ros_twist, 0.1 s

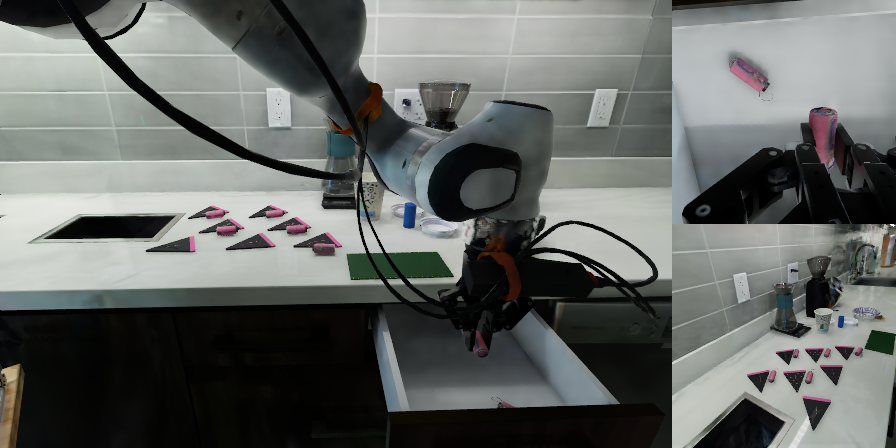R 695 -188 -25, 2 0 -100, -79 61 -2, 19. Camera 261 -426 351, 53 76 -38, 82 -58 0

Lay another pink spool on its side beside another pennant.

twist: {linear: {x: -0.023, y: 0.103, z: 0.095}, angular: {x: 0.01, y: -0.01, z: -0.41}}
gripper: {position: 0.000}
